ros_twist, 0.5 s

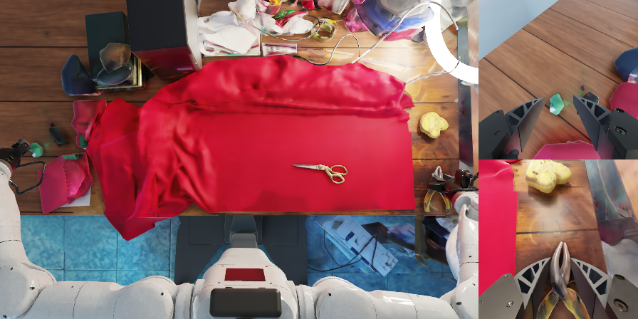R 277 -689 23, 44 -8 -90, -7 -100 6, 32. L 367 754 117, 44 29 -85, 58 -81 3, 59. Camera 302 5 1123, 3 1 -100, 1 -100 -1

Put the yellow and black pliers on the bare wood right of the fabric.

right_twist: {linear: {x: 0.001, y: 0.000, z: 0.003}, angular: {x: 0.00, y: -0.01, z: -0.01}}
right_gripper: {position: 0.045}
left_twist: {linear: {x: 0.000, y: 0.000, z: 0.000}, angular: {x: 0.00, y: 0.00, z: 0.00}}
left_gripper: {position: 0.059}
